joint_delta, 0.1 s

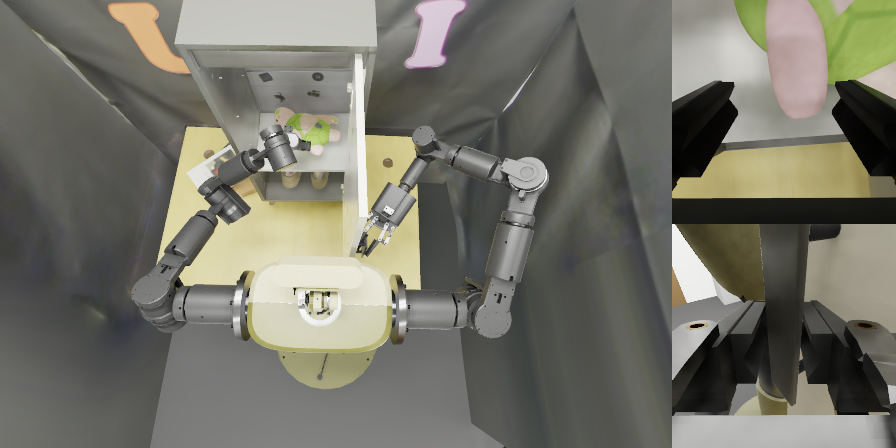R joints 21 78 -34 -75 13 -88 69, 172 -115 520, -80 54 -27, 56 83 0, 20. L joints -155 -104 145 -85 -27 115 -62, 553 127 437, 44 -2 -90, -5 -100 0, 61. Camera -47 -27 1421, 31 -1 -95, 2 -100 1

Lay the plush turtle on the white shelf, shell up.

R500500500500500500500496 L495497498479495522489501
